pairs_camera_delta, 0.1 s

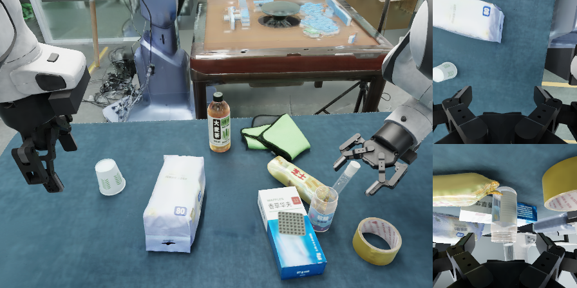R 315 84 739, -71 70 2, 53 56 -64, 85. L -249 37 517, 6 74 67, 9 67 -74, 85. Camera 676, -3 -76 -65

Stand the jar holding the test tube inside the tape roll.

R: position x=-3 y=-4 z=-1 rotation rx=-2.0 ry=+0.0 rz=+0.7
